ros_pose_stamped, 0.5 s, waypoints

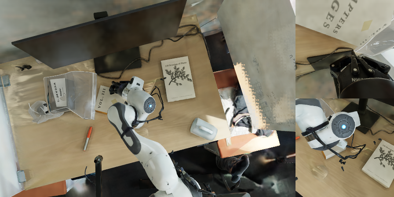R 832 339 73, 44 52 -73, -34 85 40, 0. Camera 617 168 1408, 9 0 -100, -11 -99 -1
pose: {position: {x: 0.8317, y: 0.3392, z: 0.0727}, orientation: {x: -0.113, y: 0.924, z: 0.248, w: 0.270}}
gripper: {position: 0.0000}

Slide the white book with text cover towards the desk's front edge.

pose: {position: {x: 0.8297, y: 0.3403, z: 0.0724}, orientation: {x: -0.112, y: 0.925, z: 0.247, w: 0.267}}
